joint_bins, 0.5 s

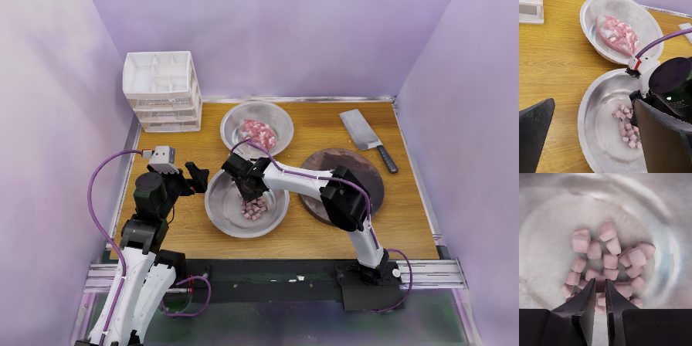R joints 57 122 94 -42 12 27, 260 74 48, 34 18 -92, 47 -88 0, 9. L joints -11 30 36 -19 4 -17, 251 236 247, 94 -25 -25, -17 -94 30, 86. Camera -169 45 965, 50 -1 -87, -1 -100 0

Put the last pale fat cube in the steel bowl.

129 132 129 131 128 129 0 128 128 128 128 128 128 255
